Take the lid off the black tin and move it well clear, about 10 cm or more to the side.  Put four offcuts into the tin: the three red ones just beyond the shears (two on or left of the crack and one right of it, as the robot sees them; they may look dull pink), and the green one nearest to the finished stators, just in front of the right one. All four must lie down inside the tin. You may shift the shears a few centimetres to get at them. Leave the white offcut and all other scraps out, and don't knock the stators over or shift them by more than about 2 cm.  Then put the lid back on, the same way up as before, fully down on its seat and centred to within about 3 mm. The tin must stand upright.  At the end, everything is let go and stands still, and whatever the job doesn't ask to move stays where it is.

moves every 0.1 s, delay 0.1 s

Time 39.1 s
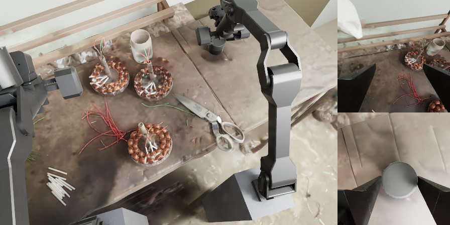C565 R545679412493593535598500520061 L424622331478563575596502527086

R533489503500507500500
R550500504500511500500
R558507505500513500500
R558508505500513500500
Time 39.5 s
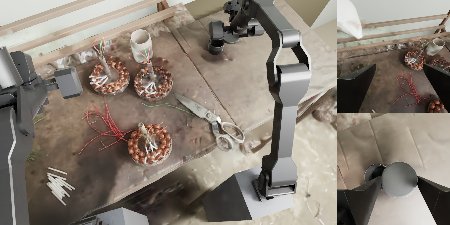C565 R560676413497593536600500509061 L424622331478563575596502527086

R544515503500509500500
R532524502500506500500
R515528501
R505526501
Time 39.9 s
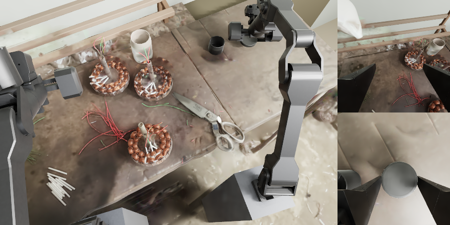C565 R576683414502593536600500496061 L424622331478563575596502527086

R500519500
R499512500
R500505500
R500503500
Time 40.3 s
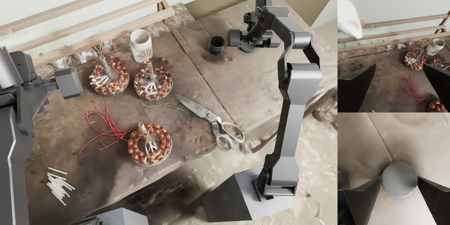C565 R577689414502593536600500496061 L424622331478563575596502527086

R500501500500500500518
R500501500500500500518
R500501500500500500511
hold
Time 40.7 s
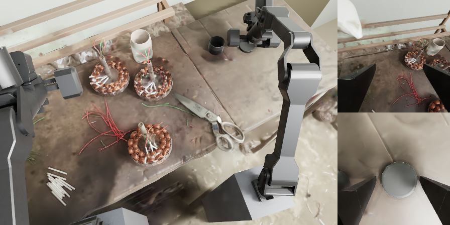C565 R577689415502593536600500496080 L424622331478563575596502527086

hold
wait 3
R500495497
R500490495
R499478490
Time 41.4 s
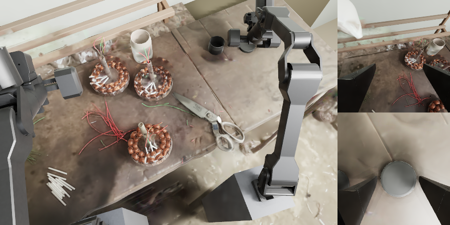C565 R577689414502593536600499496078 L424622331478563575596502527086

R499467487
R495469478498496500500
R493475471496493500500
R487487456492487500460
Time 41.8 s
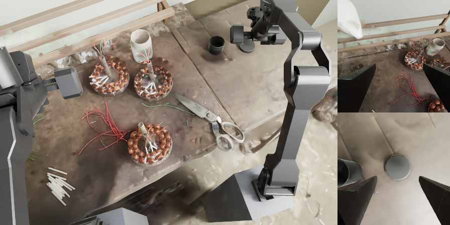C565 R576678407501594534600500499078 L424622331478563575596502527086

R481495446490483500460
R479500440488481498460
R478500440488480497470
R479499440488480497492
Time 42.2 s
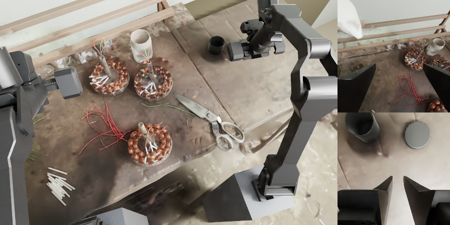C565 R568676385495598519598501522017 L424622331478563575596502527086

R480500440489480496500
R480505440490481495500
R480510441490481494500
R484515451493487496500
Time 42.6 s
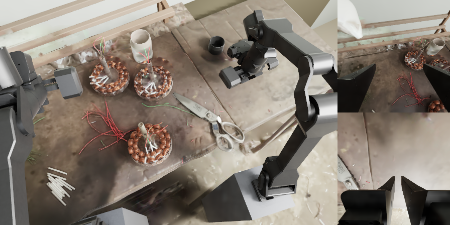C565 R559677361497600502588501548011 L424622331478563575596502527086

R488518460496493498500
R493515475499497499500
R495510485
R498503495
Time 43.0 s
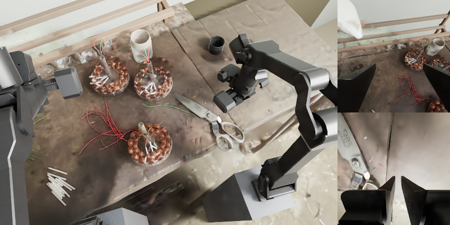C565 R555683346501600496582502557011 L424622331478563575596502527086

hold
hold
hold
R500499502
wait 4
R499505501
R498509503
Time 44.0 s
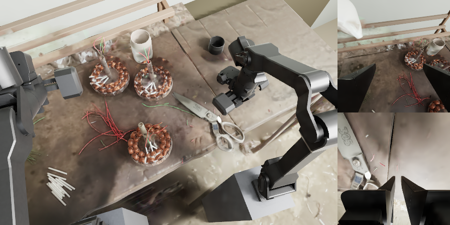C565 R554684345500600497582501557011 L424622331478563575596502527086

R497514504
R497516504
R498514502
R499510501
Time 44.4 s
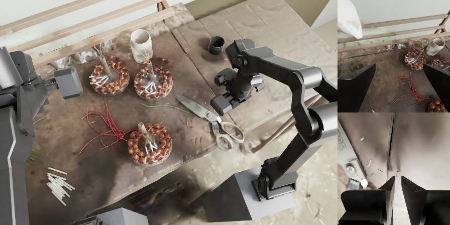C565 R553689347501600497582501557011 L424622331478563575596502527086

R500508500
R500506500
R500504499
R500503498
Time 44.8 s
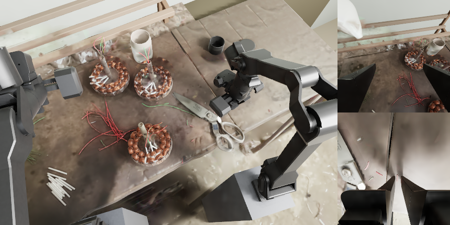C565 R553691347501600498582501557011 L424622331478563575596502527086

R500503499
R500503499
R500503499
R500503499
R500503499
R500503499
R500501499
R500500499
R500500499499500500489
R500501499499500500489
hold
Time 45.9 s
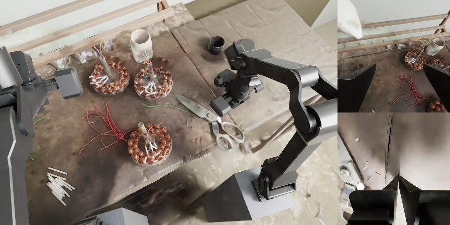C565 R554691347501600498582500557000 L424621331478563575596502527086

hold
hold
R500494497
R501486496
R503481495
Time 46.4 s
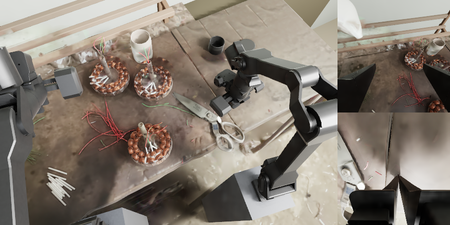C565 R554690347501600497582501557000 L424621331478563575596502527086

R505481494
R503489496
R500496499
hold
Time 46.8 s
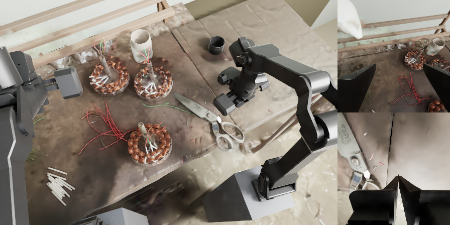C565 R555684345501600496582501557000 L424621331478563575596502527086

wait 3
R500495505
R499490510501500500500
R497481524502502501500
R494475535503503502500
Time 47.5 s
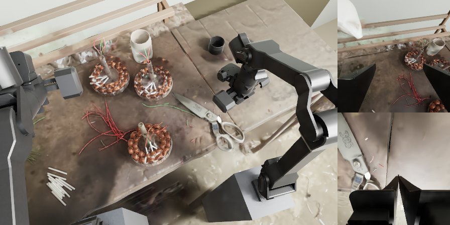C565 R554681348501600497582501557000 L424621331478563575596502527086

R492476552508509505500
R491482561511514507500
R490488567514516507500
R490491568515516506500
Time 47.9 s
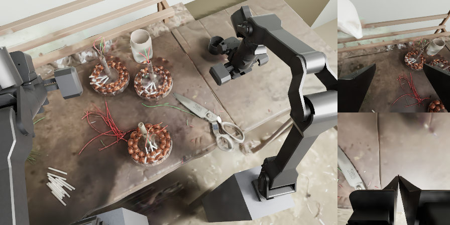C565 R551673369495599510589501545000 L424621331478563575596502527086

R489494568515515506500
R490494568514515505500
R491500560511512503500
R493506553508509502500
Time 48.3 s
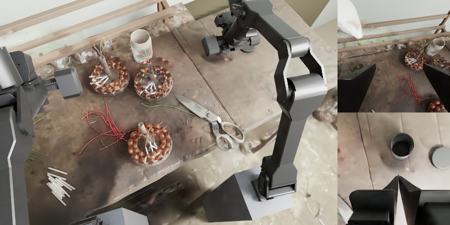C565 R547671396492595530597500525000 L424621331478563575596502527086

R494509535504504501500
R497507522
R499503509
R500502502
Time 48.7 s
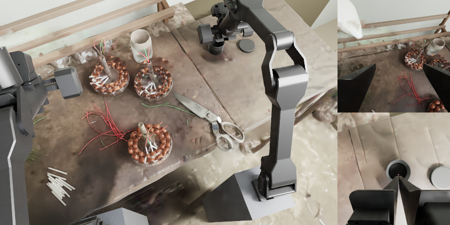C565 R545674409493593536598500520000 L424621331478563575596502527086

hold
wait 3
R500505502
R498510504
R499516507
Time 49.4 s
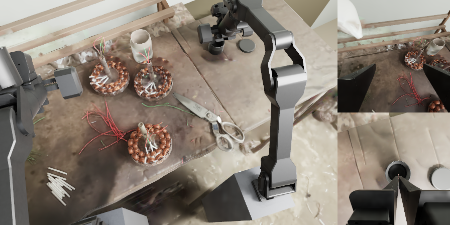C565 R545675410493593536598500520000 L424621331478563575596502527086

R498519509
R498517508
R499514507
R499507503500500500514
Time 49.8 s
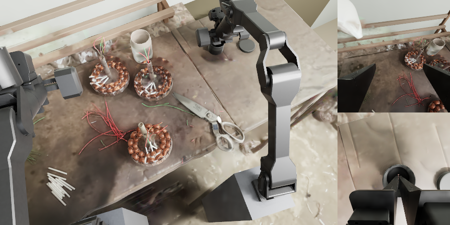C565 R545683413493593535598500520000 L424621331478563575596502527086

R500501501500500500514
R500498501501501500512
hold
hold
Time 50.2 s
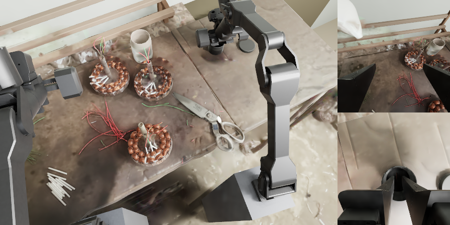C565 R545684413493593535598500520014 L424621331478563575596502527086

hold
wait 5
R501494497
R501487494
R502476488
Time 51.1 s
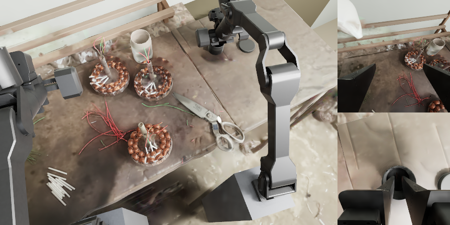C565 R545682413493593536598500519014 L424621331478563575596502527086

R503468483
R502475475497490499500
R501487470495480499500
R500501461492469497500
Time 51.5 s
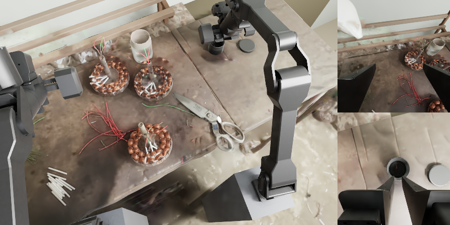C565 R546672405491594534596500527014 L424621331478563575596502527086

R500507455491464496500
R500508452492461494500
R500508452493461494500
R501507453494461493500
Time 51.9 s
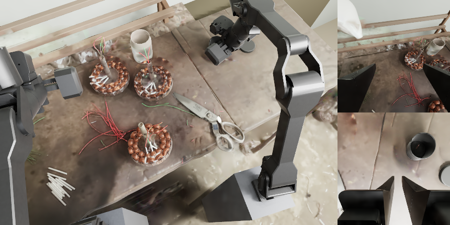C565 R545673387483597516572501570014 L424621331478563575596502527086

R500508453494461492500
R500508453496461491500
R501508453497462490500
R502511455498462490500
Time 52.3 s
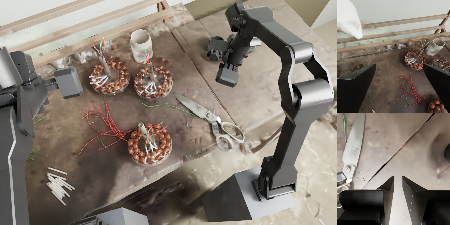C565 R545675368488599501525502597014 L424621331478563575596502527086

R502513457499462490500
R502519456500472493500
R501524456501481495500
R501520468501490498500
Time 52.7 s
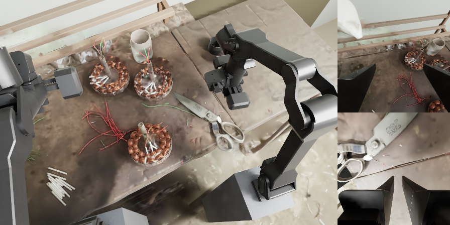C565 R546681349499600497480503598014 L424621331478563575596502527086

R500514480500494499500
R501505492
R500502497
hold
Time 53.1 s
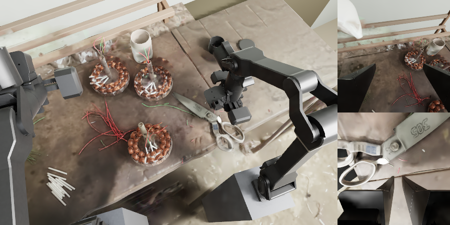C565 R546686342501600498472502596014 L424621331478563575596502527086

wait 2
R499506500
R498512500500499499500
R497514500
R497514500
